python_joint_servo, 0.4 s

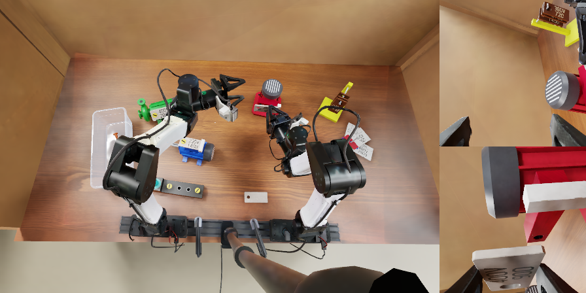R joints 10 108 25 75 -12 90, 418 -143 135, 92 36 -12, -13 0 -99, 40. L joints -19 101 60 33 48 79, 419 -23 269, 39 -92 -8, -30 -4 -95, 57. Camera -37 23 930, 36 2 -93, 4 -100 -1
right.servo_j([0.175, 1.888, 0.445, 1.317, -0.209, 1.570])
right.gripper.move(0.040)
left.servo_j([-0.336, 1.770, 1.055, 0.581, 0.845, 1.385])
left.gripper.move(0.057)

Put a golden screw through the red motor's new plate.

right.servo_j([0.246, 2.131, 0.510, 1.510, -0.049, 1.592])
right.gripper.move(0.029)
left.gripper.move(0.058)
